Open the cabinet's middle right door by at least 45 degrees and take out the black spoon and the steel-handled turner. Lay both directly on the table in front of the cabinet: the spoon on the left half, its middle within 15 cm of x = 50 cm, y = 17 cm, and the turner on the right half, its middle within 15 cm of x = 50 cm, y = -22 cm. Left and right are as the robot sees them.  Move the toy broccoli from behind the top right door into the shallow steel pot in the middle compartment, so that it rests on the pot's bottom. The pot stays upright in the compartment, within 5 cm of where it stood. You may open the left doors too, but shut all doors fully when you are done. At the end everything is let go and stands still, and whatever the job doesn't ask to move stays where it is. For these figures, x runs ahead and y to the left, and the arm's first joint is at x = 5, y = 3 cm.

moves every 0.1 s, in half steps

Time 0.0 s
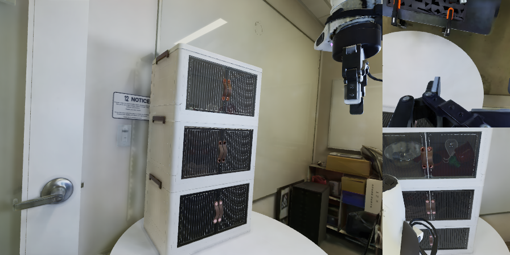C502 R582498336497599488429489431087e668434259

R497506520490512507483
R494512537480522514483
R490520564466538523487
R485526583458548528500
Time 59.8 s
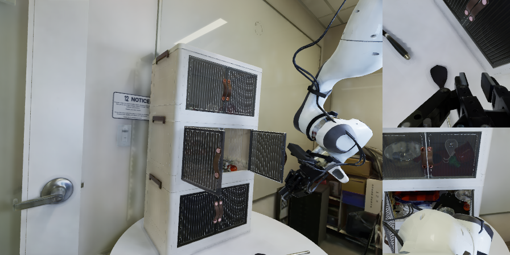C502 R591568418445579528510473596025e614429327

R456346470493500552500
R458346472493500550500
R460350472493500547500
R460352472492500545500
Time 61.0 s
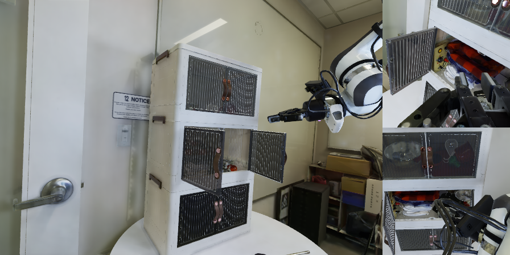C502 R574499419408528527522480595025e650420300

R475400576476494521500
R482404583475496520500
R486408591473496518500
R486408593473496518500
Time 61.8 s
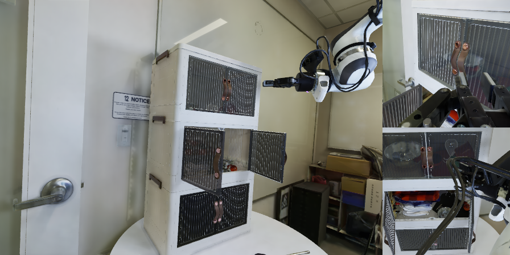C502 R573461436403506522522493597025e644420307

R480532525482498496500
R482532521483498497500
R483530520483498497500
R484528518486498497500
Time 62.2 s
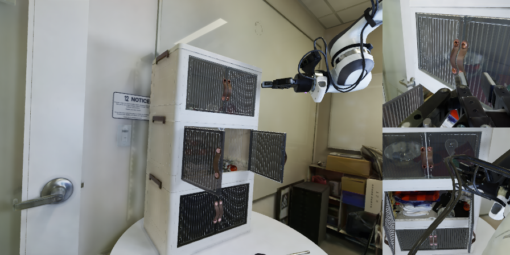C502 R572462438403507522521496598025e642420308

R486524514490500496500
R489518508493500496500
R494508503
hold
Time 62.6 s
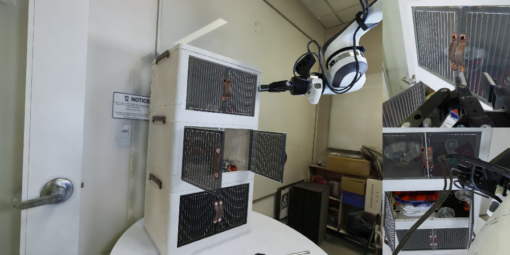C502 R570466440403510521521500598025e639420311

R504498499
R506498497
R504498496
R501498496
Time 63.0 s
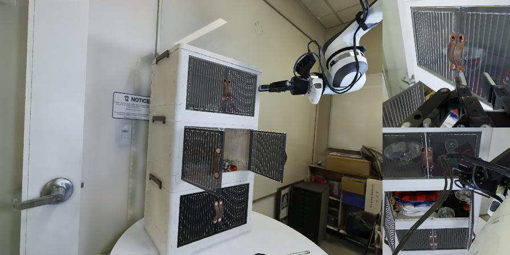C502 R571466440403510521521500598025e639420312

R500498494
R500498494
R500498494
R500498494
R500500494
R500502494
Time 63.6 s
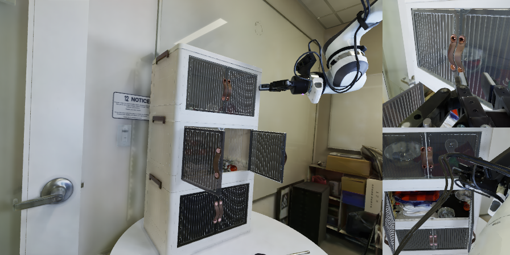C502 R571465440403509521521500598025e639420311

R499504496
R500506497
R500506497
R500504497
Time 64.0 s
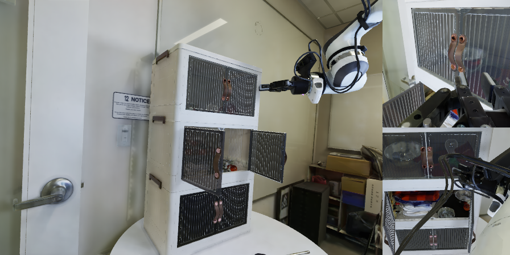C502 R571465440403509521521500598025e640420311

hold
hold
hold
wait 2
R480504506497498486500
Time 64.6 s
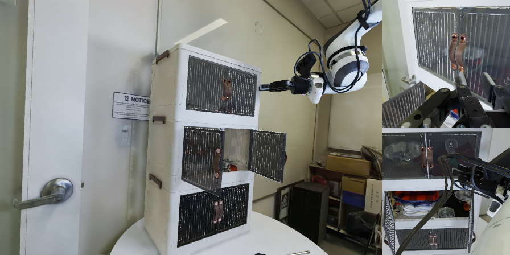C502 R570466439403511521521500598025e640420311

R462506510496496470500
R442502516493494459500
R429496523490494453500
R425496527489494449500
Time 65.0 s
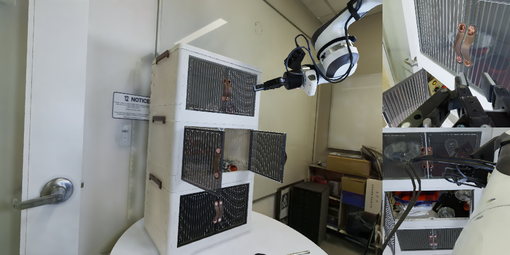C502 R563466439406530517517498598025e638420311

R425504533489496446500
R425512538489496446500
R424520543487498448500
R427530543489500460500
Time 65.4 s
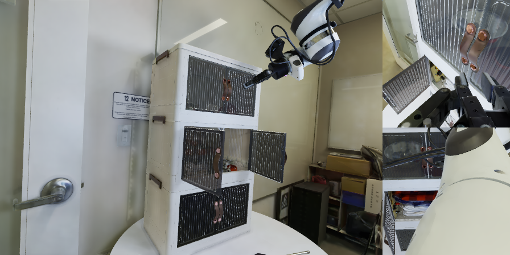C502 R553465440416553512513498599025e632421313

R428536541491500472500
R439538535494500483500
R449534531494502489500
R459524527496502493500
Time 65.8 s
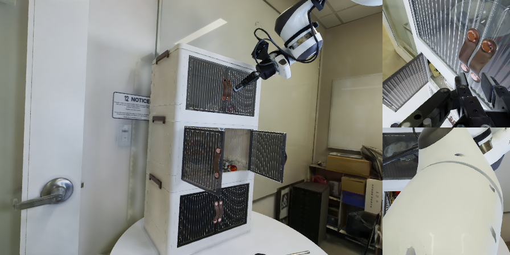C502 R545469443421560511513498599025e625423318

R462516524496502496500
R470510518
R477510517
R483510514496502499493
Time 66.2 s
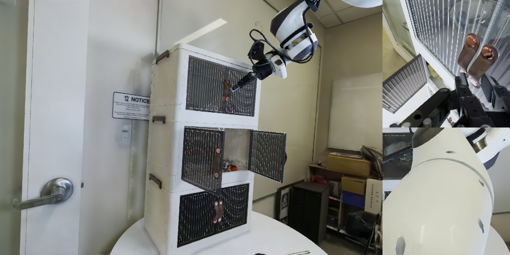C502 R542470444421561511513498599025e623423319

R486510514496502499493
R484510513496502499495
R483510509
R484510507
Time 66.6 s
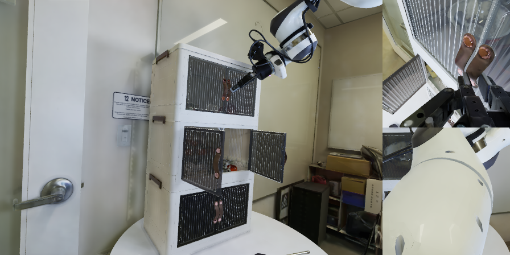C502 R542470444422561512514498599018e623423319

R484510507
R484510507
R484510507
R484510507
R484510507
R484510507497498500482
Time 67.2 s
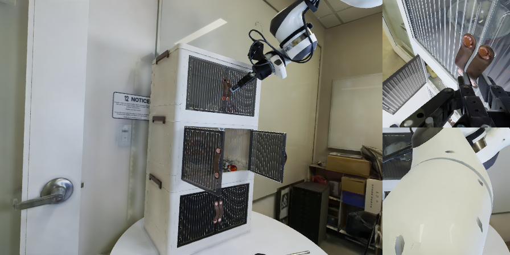C502 R542470445422561512514499599016e623424319

R484510507497498500482
R484510504497498500485
R484510501497498500488
R484510501497498500488
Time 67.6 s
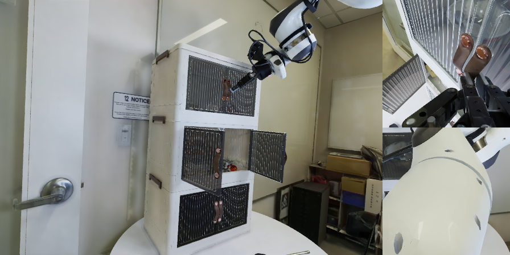C502 R542470445422561512514499599012e622424320

R484510501497498500488
R484510501
R484510501
R484510501
R484510501
R492510492497494500490
R500510483497488500490
R513510470497478500490
R527510456497470500490
R545510443499460501490
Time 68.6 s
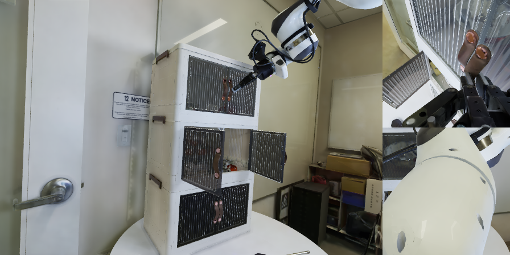C502 R544470444422562508509499600011e622424320

R558510439499454501490
R571510438499452501490
R576508441499450501490
R579508449500452500490
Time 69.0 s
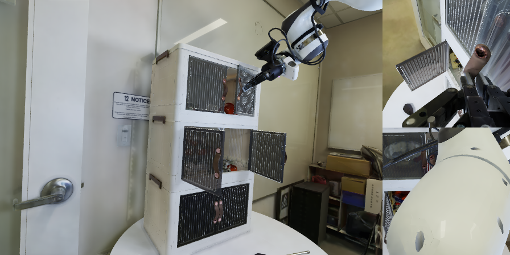C502 R554470435422561488485500599011e624425323

R581508456500454500490
R576508466501458499490
R576508472501460499490
R557508480500470497514
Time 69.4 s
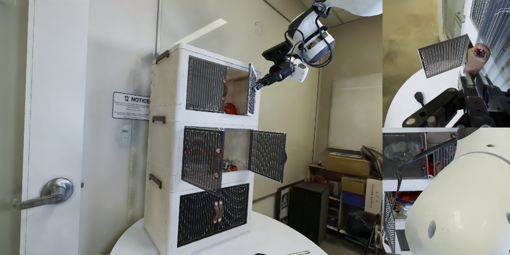C502 R563470430425561474467500594011e623427328

R538508487500480497514
R524508493501488499514
R518504496501492499505
R518500496503494500500
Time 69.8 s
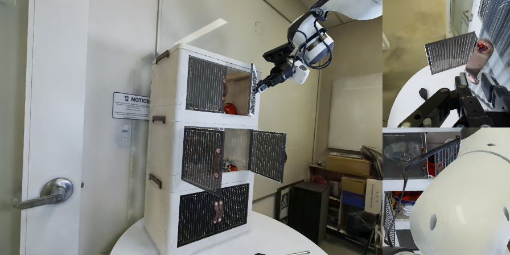C502 R565471430427561470463501593025e623428330

R518496496503494500500
R518498496
R513498499
R507500499
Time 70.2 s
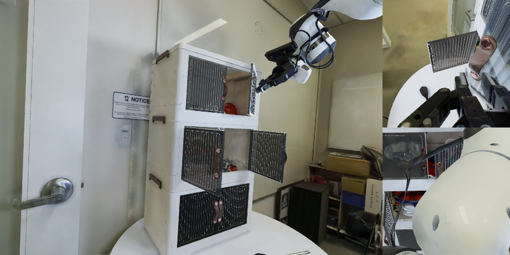C502 R567471429427561469461500592025e623428330

hold
hold
R506494503500506500500
R514486508500512500500
R533472513500526500500
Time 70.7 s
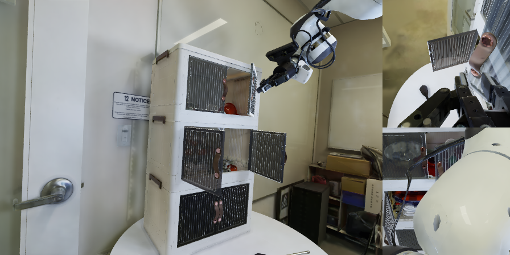C502 R569470430427562470462500593025e624428330

R545456514499540501500
R535438484501540499500
R517428449503536497500
R483412412504534493474
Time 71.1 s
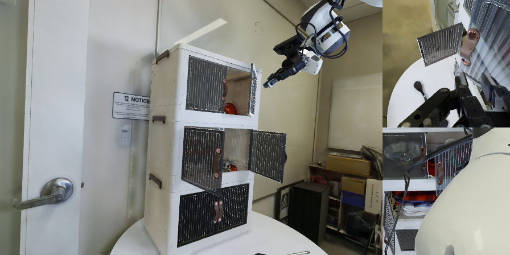C502 R575463432427567484478498597024e630424322

R457400390507534490474
R421398395508536489478
R397400408510536487488
R394430451508532489500
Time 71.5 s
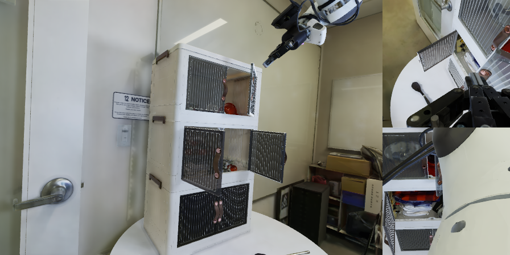C502 R568448421432573498491495599000e641419306

R398460492506528489500
R410484526506526489500
R427506559504522490500
R438516582506520492500
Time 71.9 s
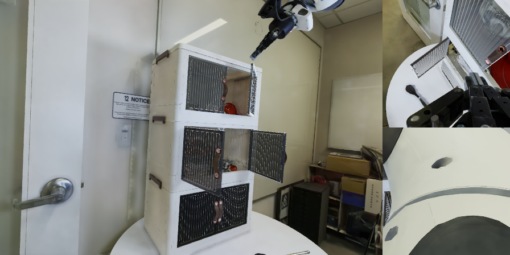C502 R555443420438578508501491600000e639419304

R453518578504516496500
R466528579506514497500
R477532582506514500500
R509524557503512503500
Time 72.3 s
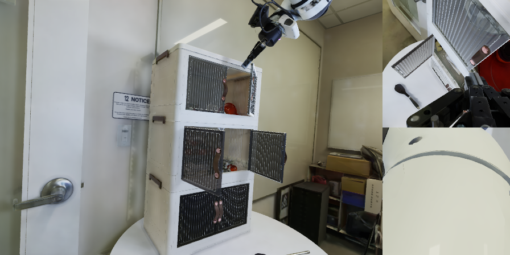C502 R550449432442580514507488599000e631420311

R534516531501508504500
R558508501501504507500
R574504480501502507500
R586508467
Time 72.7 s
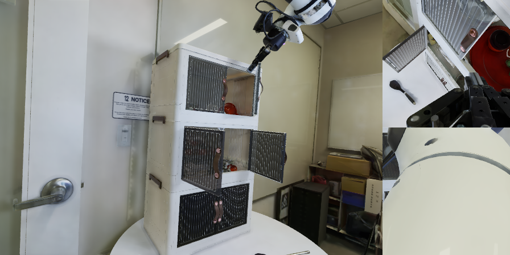C502 R559450436443581516510487599000e632420311

R592508456499500504500
R575510456
R571510460
R569510465499498501500
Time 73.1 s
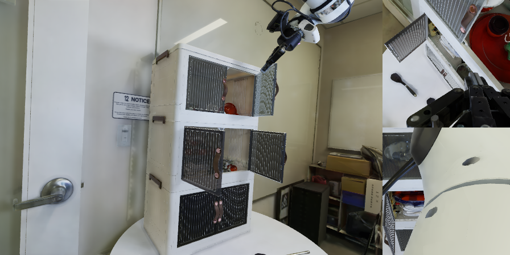C502 R572451434444581517510487599000e638419307

R565508472
R558508476
R548506480
R541506484
